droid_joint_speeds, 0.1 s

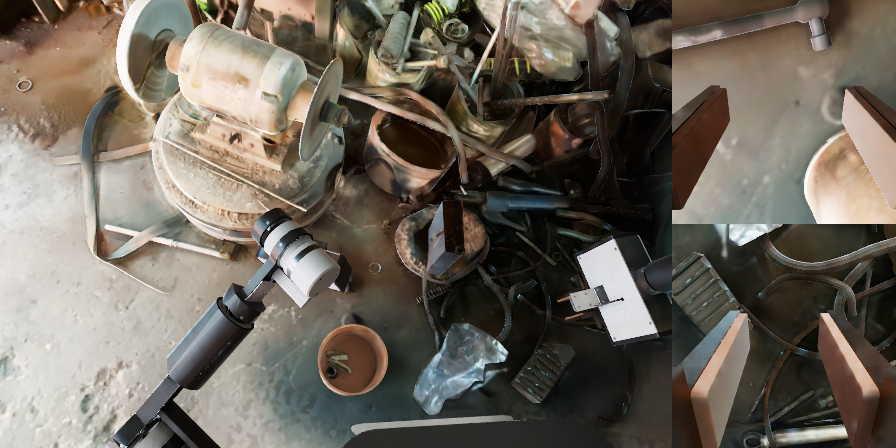R joints -70 88 71 -120 22 135 -67, 354 -233 222, -1 12 -99, 99 17 1, 28. L joints -105 -95 134 -99 -18 103 -28, 444 177 107, 0 -24 -97, -37 -90 23, 48. Camera 222 201 950, 37 -6 -93, -5 -100 5

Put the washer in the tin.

[0.00, 0.00, 0.00, 0.00, 0.00, 0.00, 0.00, 0.65, -0.45, -0.28, 0.53, 0.98, -0.24, -0.38, 0.70, 0.37]
